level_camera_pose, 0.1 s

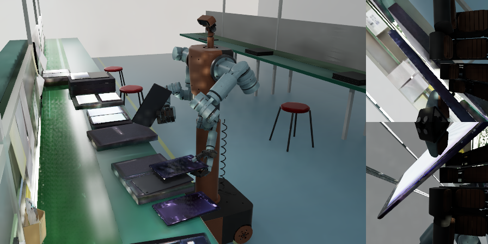R -149 645 1953, -27 -78 -57, -45 -42 79, 7, tips -72 -81 100, -70 -102 106, -42 -97 92, -14 -82 62, 5 -92 52. L 38 797 1570, -94 -31 -14, -23 89 -40, 9, tips -72 86 97, -73 117 109, -41 101 92, -12 83 63, 8 92 53. Base. Camera 858, 0 34 94, 100 0 0
R463661738473422443455458579007t500500500i500500500m500500500r500500500l500500500 L509699642406469486477589460009t500500500i500500500m500500500r500500500l500500500 B500500500

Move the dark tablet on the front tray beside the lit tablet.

R463661738473422443455458579000 L511701636406469484477588459000r500500501
